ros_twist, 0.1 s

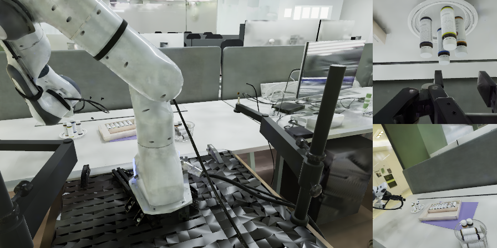R 541 332 158, 72 -1 -70, 4 100 3, 37. Camera -618 106 525, 88 -29 -38, -31 -95 0

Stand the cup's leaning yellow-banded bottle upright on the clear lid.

twist: {linear: {x: 0.000, y: 0.000, z: 0.000}, angular: {x: 0.00, y: 0.00, z: 0.00}}
gripper: {position: 0.037}
